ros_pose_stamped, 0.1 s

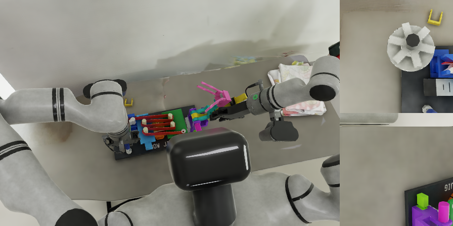R 297 -132 114, 27 48 -83, -1 87 50, 28. L 276 147 99, 18 1 -98, 2 -100 0, 22. Camera -61 85 870, 47 -9 -88, -20 -98 0
right_pose: {position: {x: 0.2965, y: -0.1320, z: 0.1143}, orientation: {x: 0.029, y: 0.957, z: 0.255, w: 0.135}}
right_gripper: {position: 0.0281}
left_pose: {position: {x: 0.2762, y: 0.1469, z: 0.0986}, orientation: {x: -0.996, y: -0.007, z: -0.088, w: 0.003}}
left_gripper: {position: 0.0224}

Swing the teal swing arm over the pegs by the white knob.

right_pose: {position: {x: 0.2971, y: -0.1312, z: 0.1143}, orientation: {x: 0.029, y: 0.957, z: 0.256, w: 0.135}}
right_gripper: {position: 0.0000}
left_pose: {position: {x: 0.2762, y: 0.1470, z: 0.0984}, orientation: {x: -0.996, y: -0.007, z: -0.088, w: 0.002}}
left_gripper: {position: 0.0228}
